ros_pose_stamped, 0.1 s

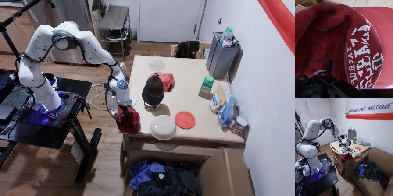R 523 62 64, -6 7 -100, -52 85 9, 88. Camera 825 -733 1253, -10 63 -77, 98 18 1
pose: {position: {x: 0.5233, y: 0.0618, z: 0.0643}, orientation: {x: 0.272, y: -0.961, z: -0.040, w: 0.017}}
gripper: {position: 0.0876}

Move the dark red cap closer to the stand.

pose: {position: {x: 0.5281, y: 0.0643, z: 0.0521}, orientation: {x: 0.274, y: -0.961, z: -0.046, w: 0.010}}
gripper: {position: 0.0878}
